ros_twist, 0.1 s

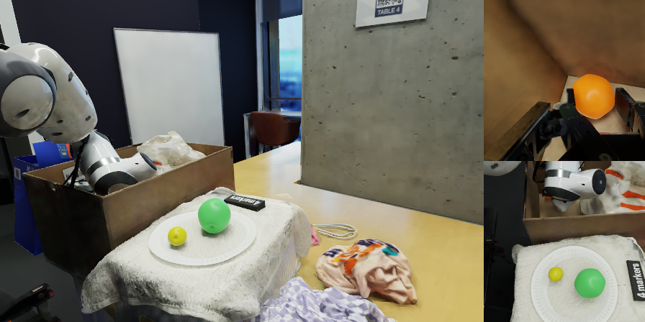R 534 430 35, -46 57 -68, 89 32 -33, 46. Camera 173 -404 481, 81 52 -27, 53 -85 -4

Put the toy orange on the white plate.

twist: {linear: {x: -0.004, y: 0.001, z: -0.002}, angular: {x: 0.05, y: -0.01, z: 0.03}}
gripper: {position: 0.054}
